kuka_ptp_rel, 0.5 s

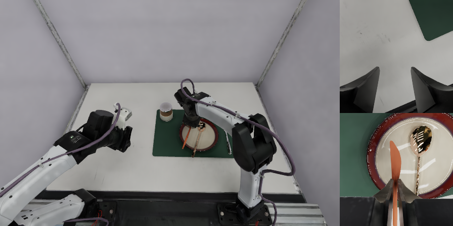R joints 32 110 88 -51 20 49, 367 -115 90, 43 -14 -89, -35 -94 -2, 9. L joints -30 58 49 -36 -3 -3, 244 179 162, 63 -29 -72, -42 -91 -1, 50. Camera -114 -34 796, 62 3 -78, 2 -100 -2

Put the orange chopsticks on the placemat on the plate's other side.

R: PTP_REL {A1 5.27, A2 10.16, A3 12.18, A4 -1.13, A5 -0.95, A6 -3.39}
R: GRIP(0.0)
L: GRIP(50.3)
